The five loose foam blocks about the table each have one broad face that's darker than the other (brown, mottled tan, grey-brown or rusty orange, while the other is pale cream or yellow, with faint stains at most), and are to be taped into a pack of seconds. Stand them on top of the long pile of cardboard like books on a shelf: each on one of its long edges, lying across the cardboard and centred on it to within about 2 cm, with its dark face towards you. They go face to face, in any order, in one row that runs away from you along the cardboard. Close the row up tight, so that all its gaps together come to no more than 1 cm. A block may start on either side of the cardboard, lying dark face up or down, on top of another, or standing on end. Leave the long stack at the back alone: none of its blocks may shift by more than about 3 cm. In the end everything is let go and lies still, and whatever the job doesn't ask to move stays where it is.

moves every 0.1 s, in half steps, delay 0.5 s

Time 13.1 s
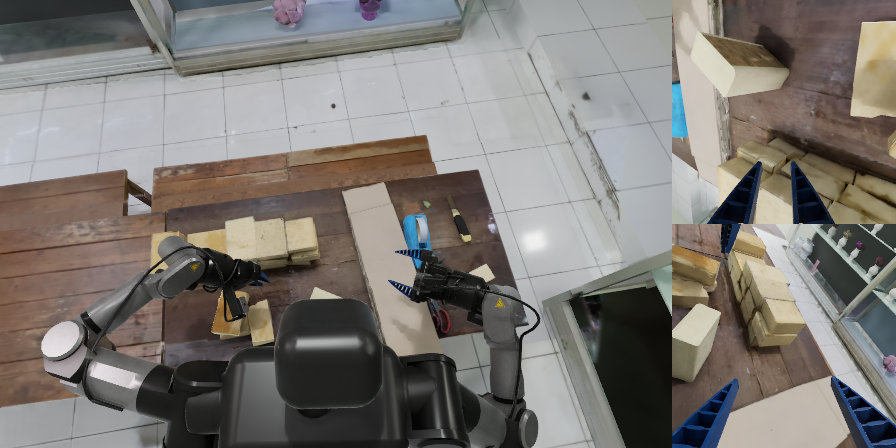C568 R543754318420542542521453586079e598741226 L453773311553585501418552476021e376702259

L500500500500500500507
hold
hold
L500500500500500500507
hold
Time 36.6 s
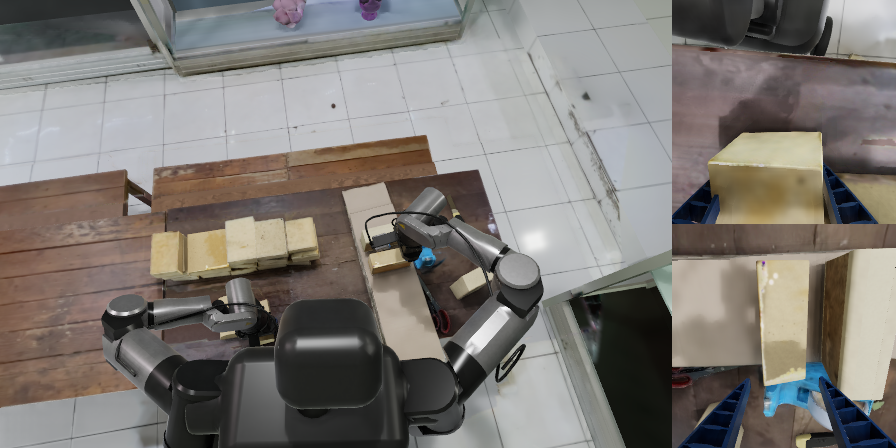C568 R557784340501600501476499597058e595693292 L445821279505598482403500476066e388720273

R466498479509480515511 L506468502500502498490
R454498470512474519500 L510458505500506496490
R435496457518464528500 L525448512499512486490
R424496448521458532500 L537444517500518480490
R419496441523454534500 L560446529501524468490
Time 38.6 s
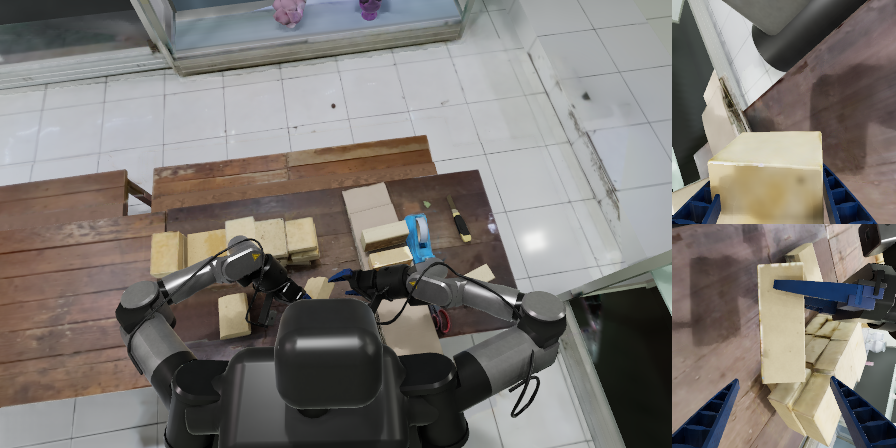C568 R505778309423564505439425525077e609704273 L484792294554573459431567529066e398722282

R478518502
R460530503
R449540506
R448540502
R450538502500498498500
R464528501
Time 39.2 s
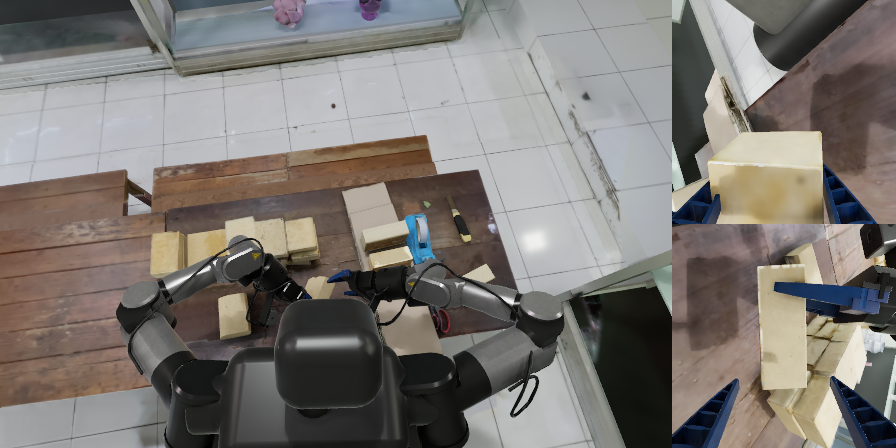C568 R503780309423564506439425525077e607707275 L485792294554574459431567529066e398722282

R474516500e481526508
R490510501e492518499
R496504498
hold
hold
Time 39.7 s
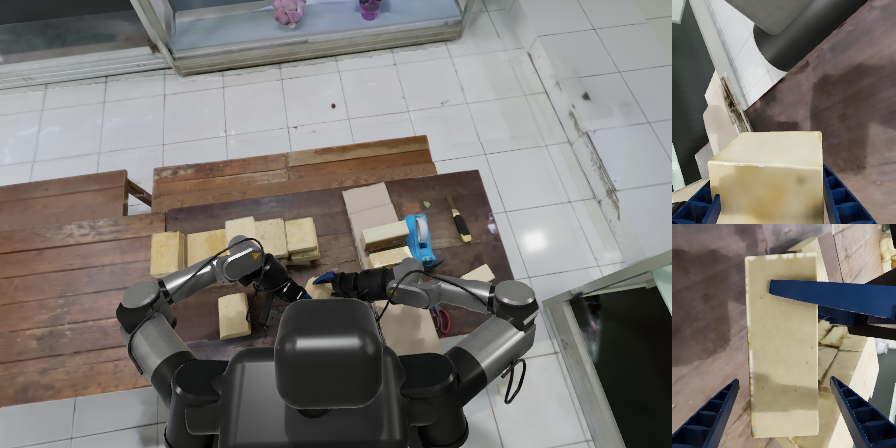C568 R492789310424564505439425525077e601715281 L485792294554574458431567529066e398722282

hold
R500500500500500500460
R500500500500500500460
R500500500500500500460
R498498500500500502460
R498498500500500502460
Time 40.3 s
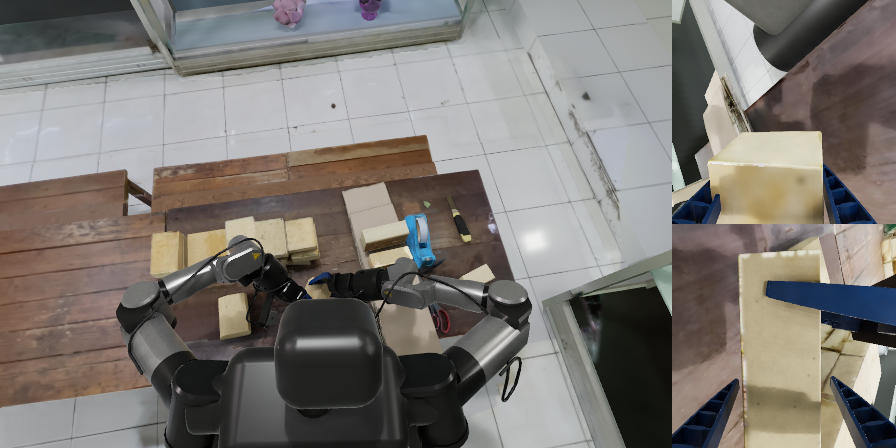C568 R490790310424564505439425525071e599717282 L485792294554574458431567529066e398722282

R498498500500500500460
hold
hold
hold
hold
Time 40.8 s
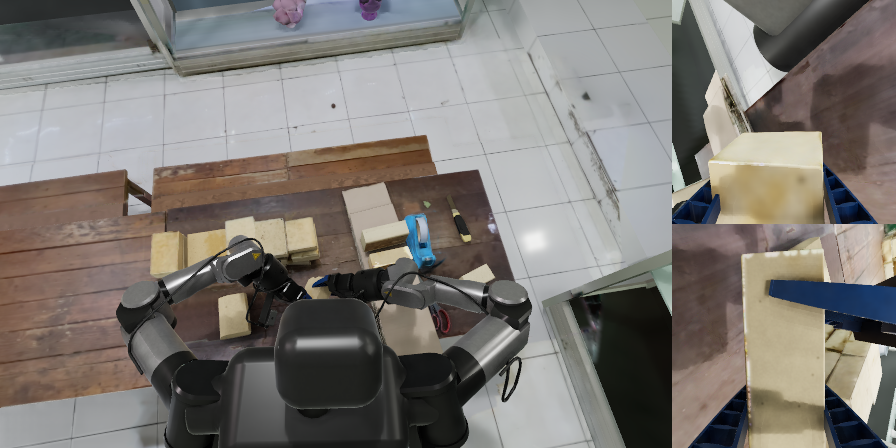C568 R491790310424564505438425525048e599717282 L484792294553574458431567529066e398722282

L500500502500500500525
L498500502500500500525
R500502498 L494494503500500500520
R506508497 L491486507
R514508495 L479474514
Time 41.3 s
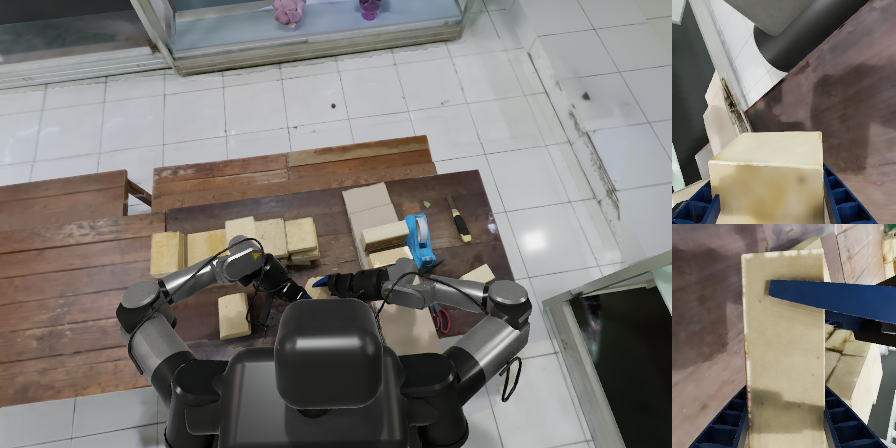C568 R491790310424565505438425525048e599717282 L484792294553574458431567529066e398722282

R521510494496502498490 L468466519500500504500
R539498495491508491490 L450468522499496512500
R552484496487510487490 L438470521497494518500
R576464506484516481490 L423484512496490530500e480442502
R589452511476522476490 L413498507495486538500e480440500
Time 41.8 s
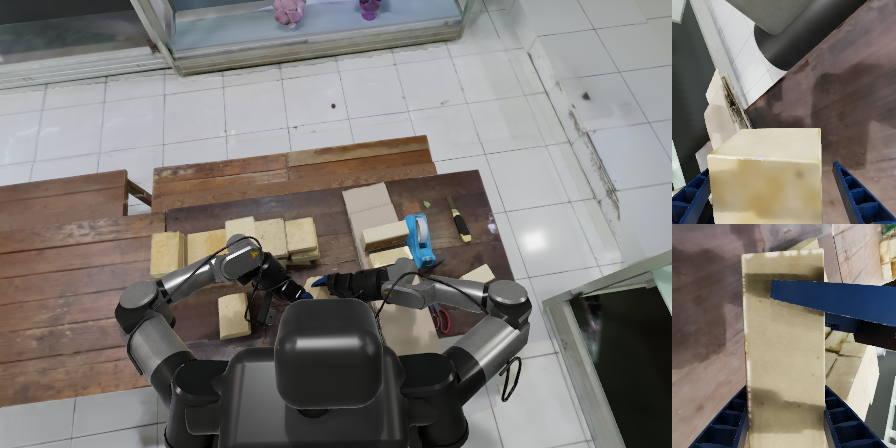C568 R491790310423564505439425525047e600715281 L482789296553574458431566529089e396719282

R607448519472530472490 L402514498496480546500
R617450522471534467490 L394526491498478550500
R624470524471538465490e523446468 L391530485500476550500
R624488524473542468490e516466471 L391532487502474552500
R627522520472548470490 L393530487504474548500
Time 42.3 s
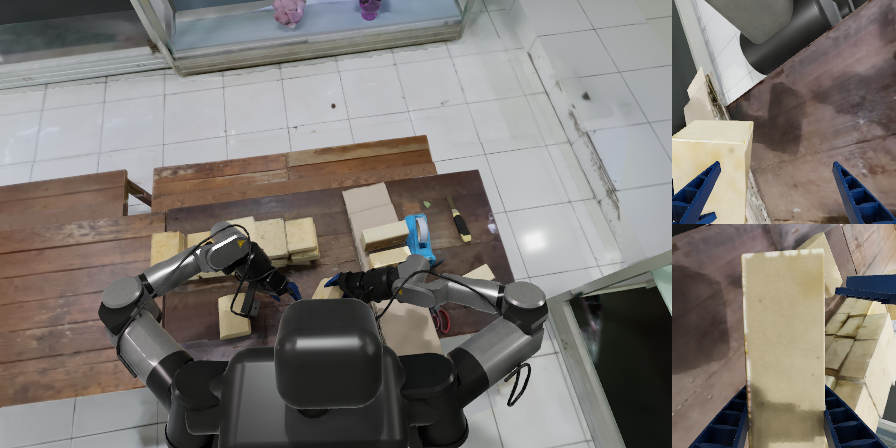C568 R505784309432574503435438544047e605706278 L466785299541582460417552521089e392710282

R625542518472548470490 L397530485506474545500
R615562515474544472490 L409524486507476539500e491474491
R607572517478542476490 L425520488505480533500e496476498
R581580513481534482490 L450514498506488521500
R565582513485526485490 L468510497505492512500
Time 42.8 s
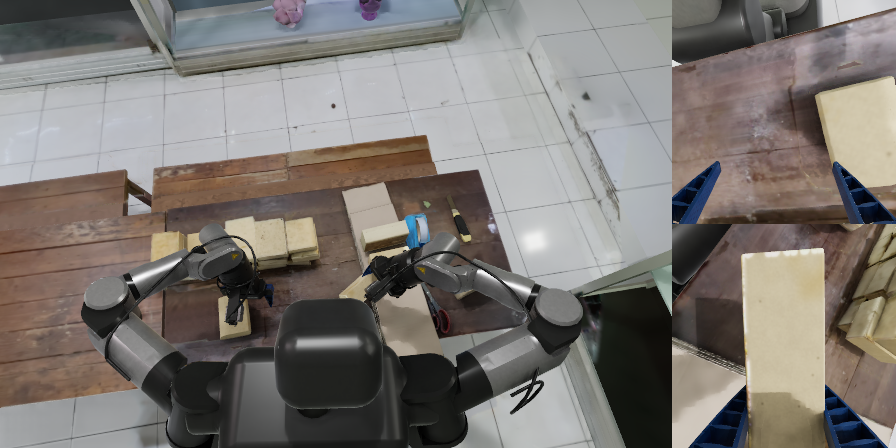C568 R537780314458591499448477582047e610694273 L436793297507595468400506494089e388702280

R539574511491516489490 L486504499502496504500
R527564508495512494490e489548509
R514546505496506498490e492540505 Le505482508
R508534503 Le507480511
R504520500
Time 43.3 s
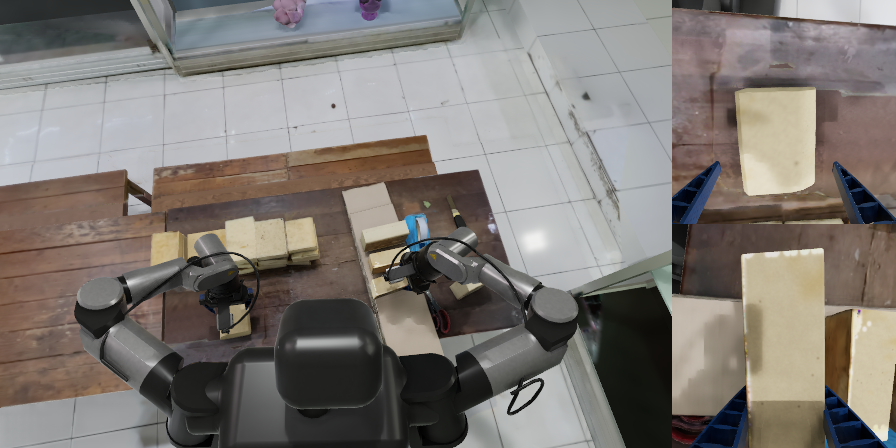C568 R557795319472596495472497596047e609697274 L422797296491596473403485481089e386698278

R504512498
R506508497
R508506497
R508506497
R508504497
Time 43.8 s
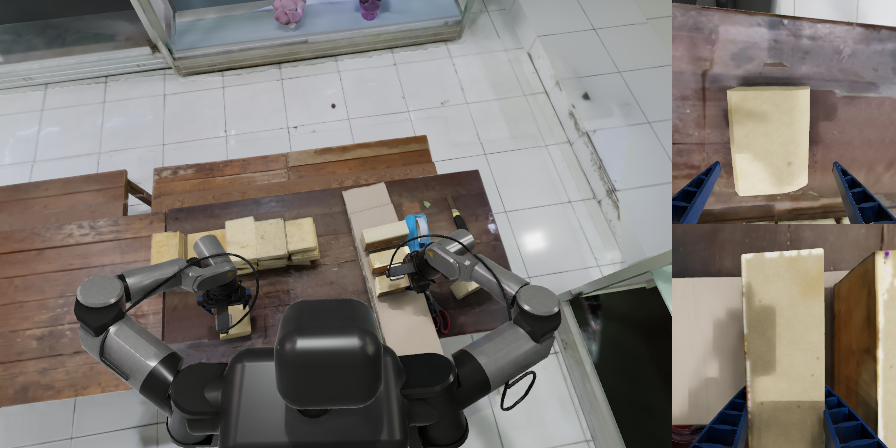C568 R559805321474596494476499597047e607705276 L421798296491596472403485481089e387696279

R504502498
R504502498
hold
hold
hold
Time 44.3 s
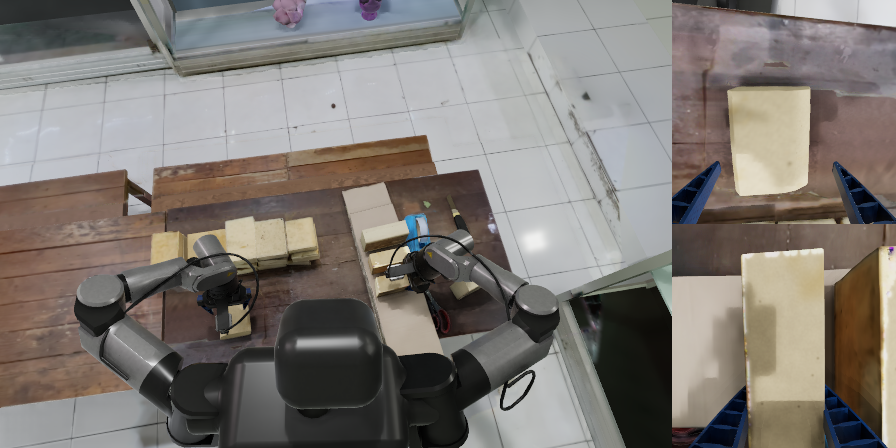C568 R559806321474596494476500597047e607705277 L421798295491596472403485480089e387696279

hold
R500500500500500498514 L502514496500500500512
R500500500500500498512 L503528492500500500512
R498492502500500500510 L503550484500498502507
R500486502 L504564480
R506470504 L502560478
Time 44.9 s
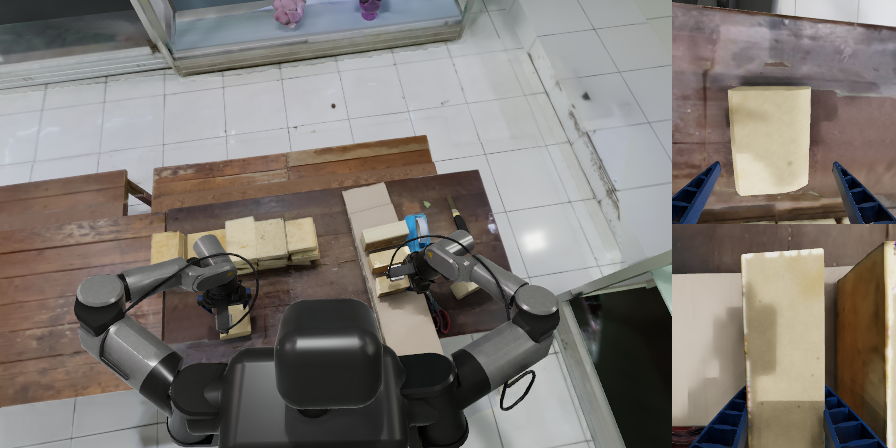C568 R560806321475597494476500597047e607705277 L421798295491596472403485480089e387697279

R510460505 L499548482498500498500
R513448507 L497534488501500490500
R515440507 L493524489503500486500
R513442509 L487520491503498486500
R511450509 L491520491501500486500
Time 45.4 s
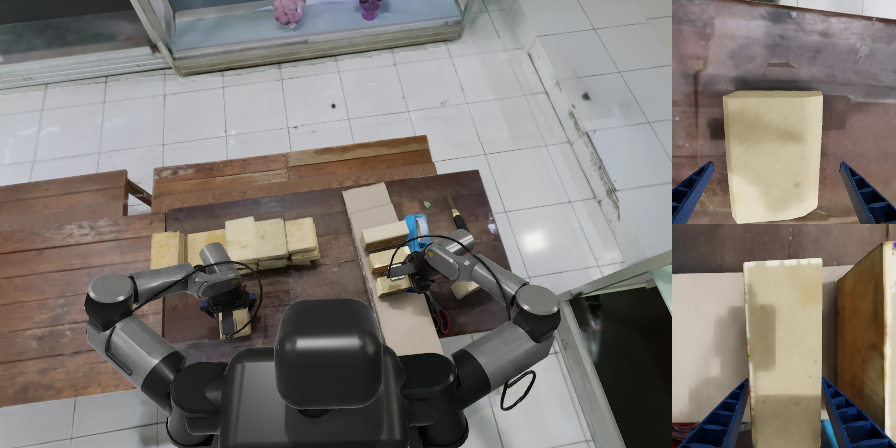C568 R560804320475597493477501597058e607703276 L422809293490596473403484480100e388701279

R508464505 L495526492501500490500
R506474504 L499532490501498492500
R502486502 L501528490
R502494504 L501522490
R500498502 L502512494
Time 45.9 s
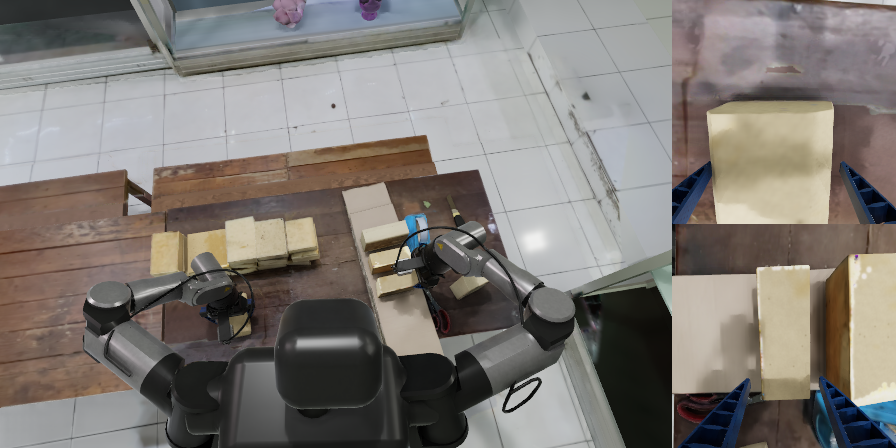C568 R564790322475597494477500597058e610697274 L421816291502597475402497480100e385704276

L500504496
hold
hold
hold
hold
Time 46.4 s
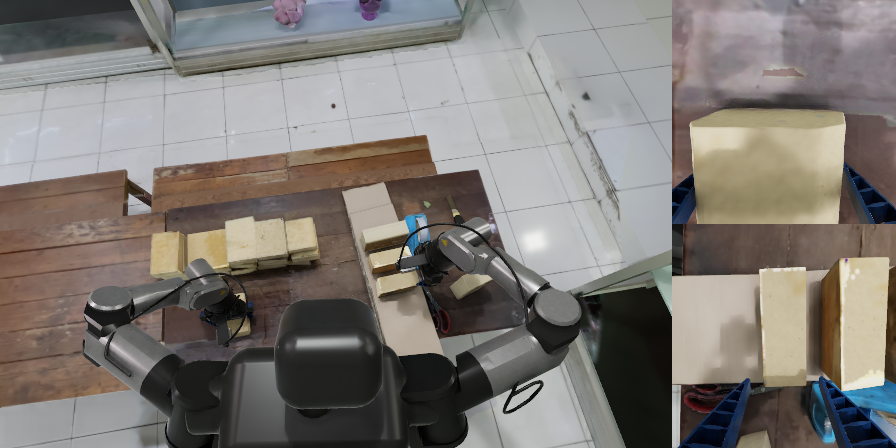C568 R565788322475597494476500597058e610695273 L421821289505597475402500479100e385706274

L500500498500500498460
L500500500500500498460
L500500500500500500460
L500500500500500500460
L500500500500502500460
hold
R490498499500494504519 L500492500
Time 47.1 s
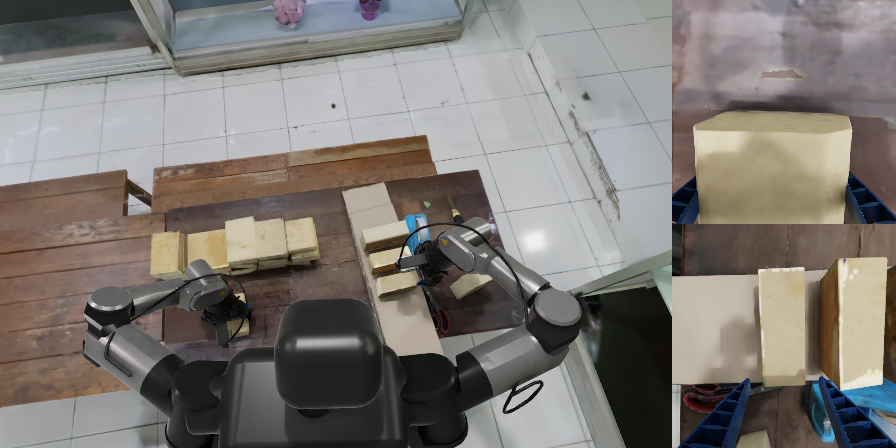C568 R565788322475597494477500597058e610695273 L421821289505597475402500479091e384707274

R482494497502488506519 L500484500
R462490495503480512511 L506468500500502498490
R449488492503474516500 L512456501500504496490
R431486490504464524500 L532448507499510492490
R417482487508456529500 L547444510499516486490
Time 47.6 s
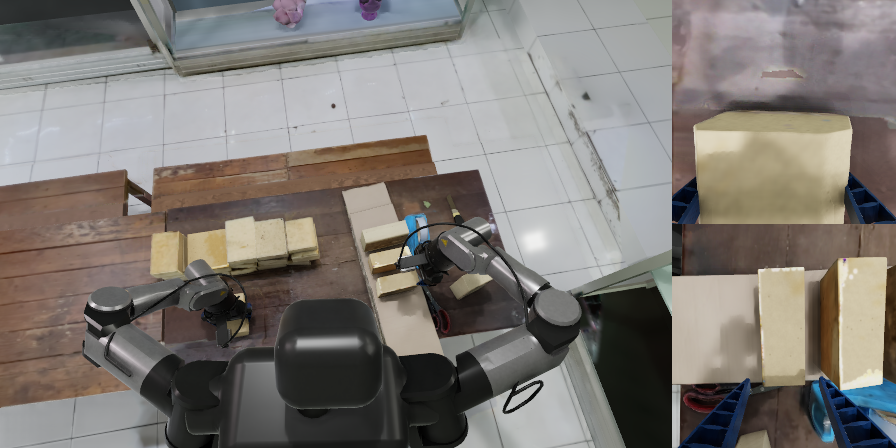C568 R564787322474596494474499596071e610695273 L421821289505597475402500480090e384705274

R411480487509454531500 L571446514500524478490
R407478486511452533500 L585448515498530472490
R407478486513454535500 L603454518501534466490
R407478486513456535500e481550514 L608458523501536464490e520530522
R407480486515458535500e477556514 L613460521501536462490e522540522
